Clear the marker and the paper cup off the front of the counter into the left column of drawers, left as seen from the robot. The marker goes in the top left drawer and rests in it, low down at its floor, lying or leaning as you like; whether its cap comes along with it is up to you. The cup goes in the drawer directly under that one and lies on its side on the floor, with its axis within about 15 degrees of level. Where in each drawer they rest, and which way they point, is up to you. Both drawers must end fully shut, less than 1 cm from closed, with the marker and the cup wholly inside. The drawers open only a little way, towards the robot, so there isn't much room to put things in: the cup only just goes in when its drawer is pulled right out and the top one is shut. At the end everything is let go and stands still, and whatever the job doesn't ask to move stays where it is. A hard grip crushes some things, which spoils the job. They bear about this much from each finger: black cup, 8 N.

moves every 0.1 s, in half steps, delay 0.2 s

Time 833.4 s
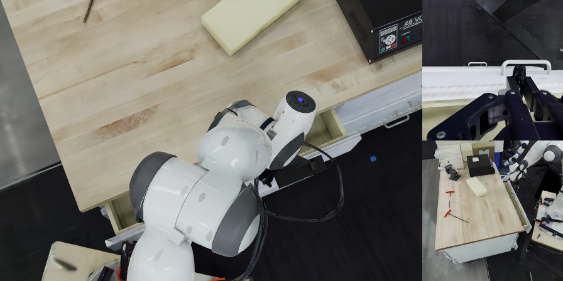C575 R532880326487594468412474461014e489728287

R494492491
R494496491
R496500491
R499500494
R500500498
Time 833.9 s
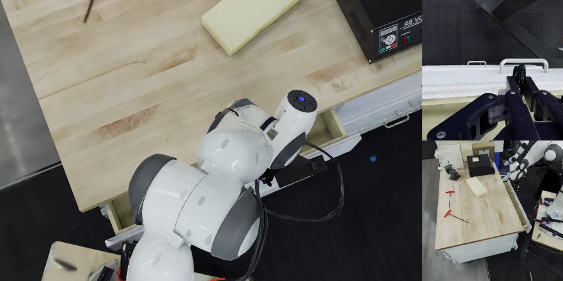C575 R531878325486594468412474461014e488727286

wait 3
R499512508
R495522513
R488544532
R480566551
R474574573504500501490
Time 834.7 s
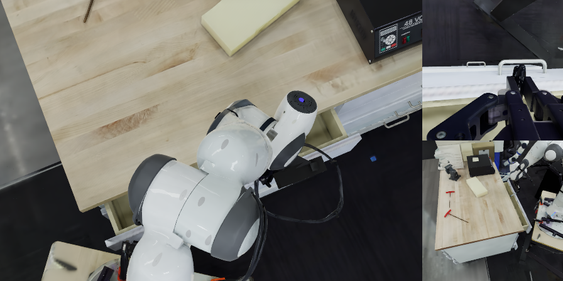C575 R531878325486594468411474462014e488728287

R473576591508502501490
R474574595512502502490
R476570593514504503490
R486582575519506506490
R493592558525508509490
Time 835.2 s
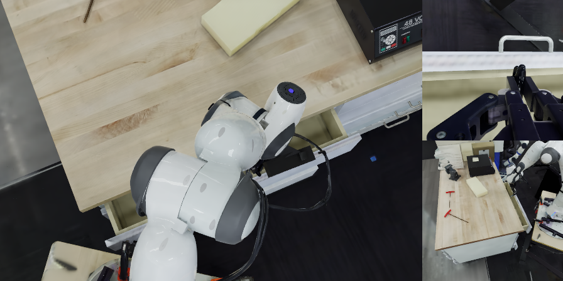C575 R525886335484594470412473462014e489733292

R502606535530508512490
R511614518532506514490
R513610508530504512490
R511600504524504511490
R505582507517502505490
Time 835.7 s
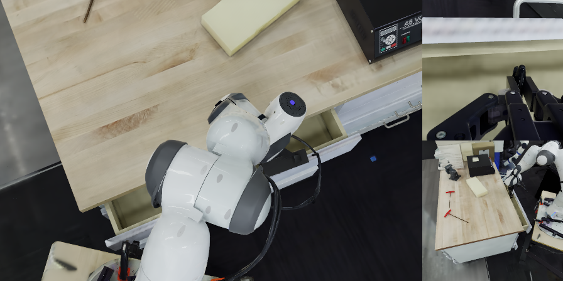C575 R523901342477596487411473463014e496742297

R502568513512500502490
R501552518510498502490
R500544520508498501490
R503534519506498501490
R503530515506498499490
